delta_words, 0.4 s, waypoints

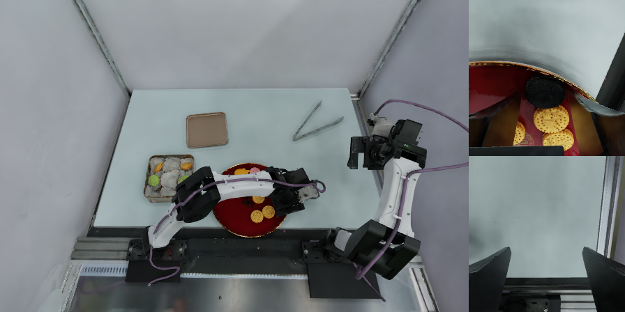R 413 757 416, 1 83 56, 100 0 -1, 85. L 154 932 328, 34 94 4, 18 -2 -98, 58. Camera 959, -2 86 51, 100 2 0

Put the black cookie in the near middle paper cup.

R right 0 tipaway 0 L down 1 away 1 tipaway 2 ccw 1 close 1
